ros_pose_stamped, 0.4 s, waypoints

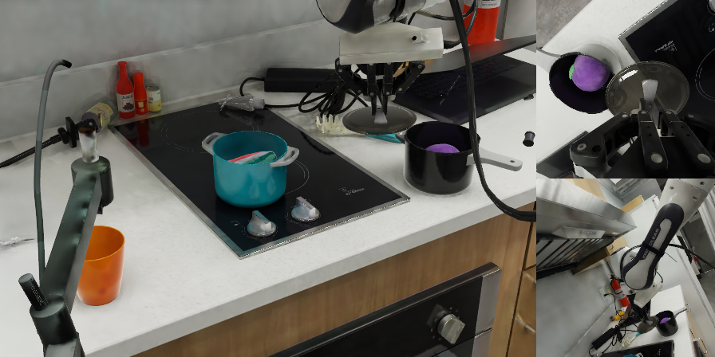R 742 3 128, 22 -14 -97, 28 96 -8, 12. Camera -276 404 599, 85 -19 -48, -22 -98 0
pose: {position: {x: 0.7419, y: 0.0027, z: 0.1279}, orientation: {x: 0.135, y: 0.982, z: -0.055, w: 0.118}}
gripper: {position: 0.0117}

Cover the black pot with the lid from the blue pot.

pose: {position: {x: 0.7225, y: -0.0466, z: 0.1281}, orientation: {x: 0.133, y: 0.980, z: -0.018, w: 0.149}}
gripper: {position: 0.0003}
